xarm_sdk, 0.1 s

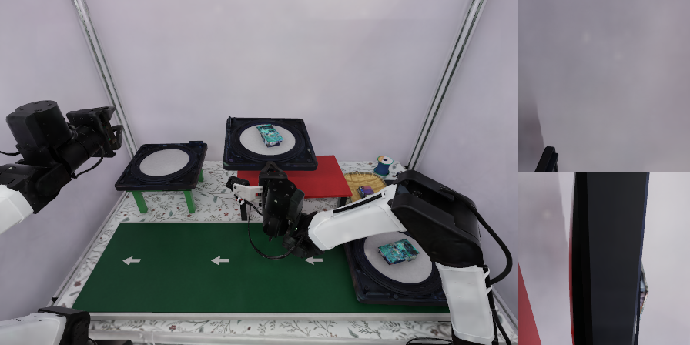R 364 -12 251, 99 6 9, -8 -6 99, 21. L 359 354 404, 100 -7 -2, 2 0 100, 41. Camera -200 -4 667, 80 3 -60, 2 -100 -2
right.set_servo_cartesian([363.8, -11.9, 250.7, 85.0, -3.0, 93.5])
right.set_gripper_position(202)
left.set_servo_cartesian([358.6, 353.5, 403.9, 90.9, 0.0, 86.0])
left.set_gripper_position(397)

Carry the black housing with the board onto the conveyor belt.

right.set_servo_cartesian([364.1, -8.8, 244.3, 85.4, -2.4, 94.2])
right.set_gripper_position(0)
left.set_servo_cartesian([358.6, 353.6, 404.1, 90.8, 0.0, 86.0])
left.set_gripper_position(396)
